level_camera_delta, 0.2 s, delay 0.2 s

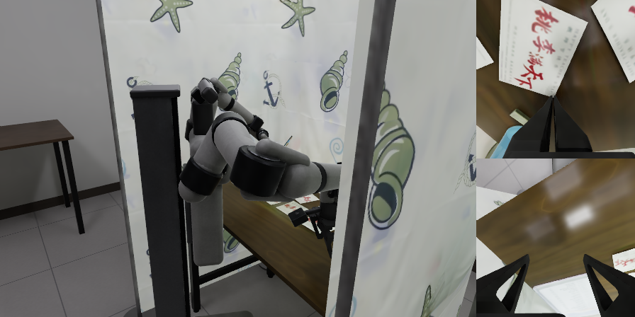R 242 536 782, -1 100 -2, -14 1 99, 89. L 147 603 1450, 8 99 -8, -98 6 -20, 2. Base. Camera 616, 0 34 94, 100 0 0

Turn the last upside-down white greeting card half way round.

R500500500500500500500 L504501516501534501499 B500500500
